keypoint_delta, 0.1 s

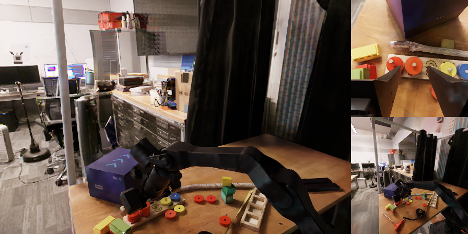R -101 443 601, -36 83 42, 76 0 65, 46. Camera 506, -1 27 96, 100 2 0

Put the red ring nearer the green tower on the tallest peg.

R509491488497500497504500502
